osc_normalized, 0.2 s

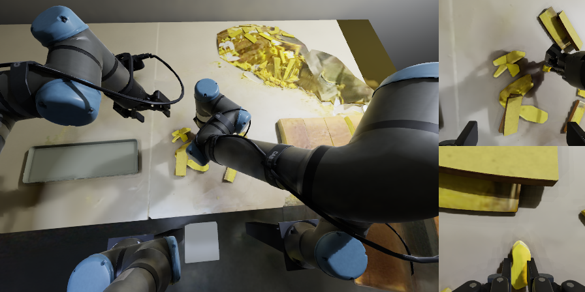R 478 17 17, -1 0 -100, -69 -72 1, 18. L 438 179 250, 0 -26 -96, 0 -96 26, 88. Camera 130 20 765, 36 -7 -93, -8 -100 4

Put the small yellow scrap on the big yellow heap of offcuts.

[-0.001, -0.001, 0.070, 0.011, 0.000, 0.001, 0.99, 0.000, 0.000, 0.000, 0.000, 0.000, 0.000, -1.00]
